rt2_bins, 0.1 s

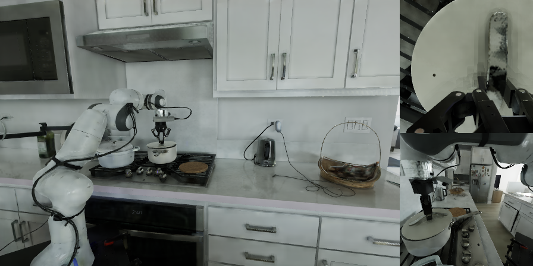R 559 436 185, -1 -2 -100, -97 26 1, 22. Camera 47 -817 473, 55 82 -17, 83 -56 -1

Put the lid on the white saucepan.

0 128 128 128 128 128 128 254
